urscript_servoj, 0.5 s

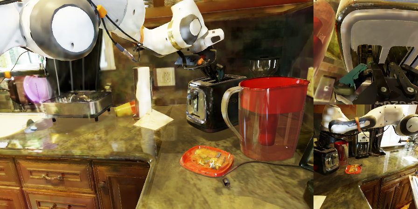R joints 7 46 9 -56 -21 132 26, 877 150 221, 50 -5 -87, 10 100 0, 20. Camera 239 -404 372, 50 82 -27, 84 -53 -6
servoj([0.1161, 0.8082, 0.1542, -0.9715, -0.3609, 2.2954, 0.4464])
rq_move(196)

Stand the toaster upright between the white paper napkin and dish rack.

servoj([0.1588, 0.7640, 0.1436, -1.0402, -0.3801, 2.3068, 0.5023])
rq_move(255)
